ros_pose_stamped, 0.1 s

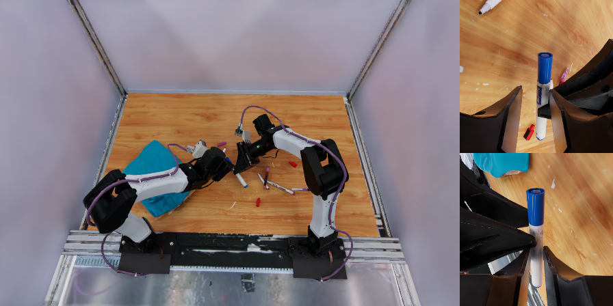R 269 -16 80, -21 80 -56, 43 -44 -79, 14. L 277 17 84, 67 -31 -68, 37 -65 66, 32. Camera -178 -12 970, 51 3 -86, 3 -100 -1
right_pose: {position: {x: 0.2690, y: -0.0155, z: 0.0803}, orientation: {x: -0.848, y: -0.246, z: -0.014, w: 0.470}}
right_gripper: {position: 0.0139}
left_pose: {position: {x: 0.2769, y: 0.0173, z: 0.0842}, orientation: {x: 0.862, y: 0.309, z: 0.288, w: 0.282}}
left_gripper: {position: 0.0324}

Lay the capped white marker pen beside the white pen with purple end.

right_pose: {position: {x: 0.2508, y: -0.0424, z: 0.0768}, orientation: {x: -0.883, y: -0.216, z: 0.016, w: 0.415}}
right_gripper: {position: 0.0000}
left_pose: {position: {x: 0.2968, y: 0.0563, z: 0.1075}, orientation: {x: 0.852, y: 0.324, z: 0.314, w: 0.265}}
left_gripper: {position: 0.0332}
